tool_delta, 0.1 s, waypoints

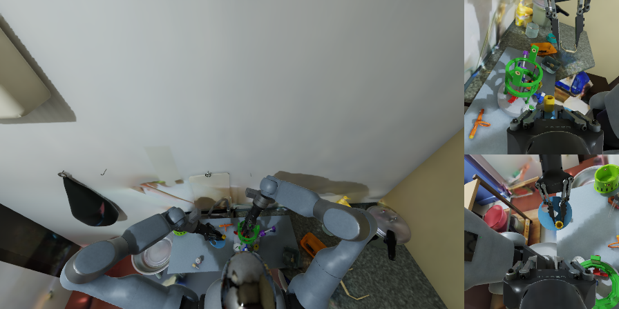R 52 932 350, -41 81 -42, -7 43 90, 33. L -59 1006 349, 72 69 -7, 17 -27 -95, 20. Camera 1313, 0 72 70, 100 1 0

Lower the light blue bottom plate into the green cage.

R500500500500500500501 L538521519489490497486
